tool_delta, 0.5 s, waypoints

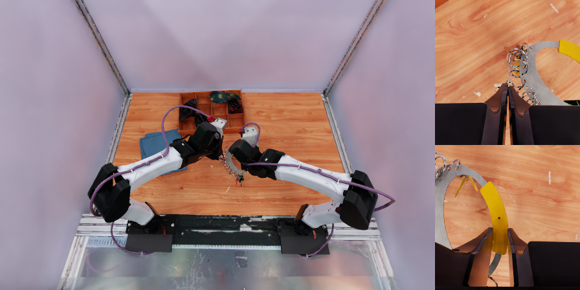R 111 802 402, -5 71 70, 99 -7 15, 18. L 1 801 444, 52 66 55, 82 -20 -54, 3. Camera 944, -1 86 51, 100 1 0

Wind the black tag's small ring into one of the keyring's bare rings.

R500500500500500500482 L500504500500500500497
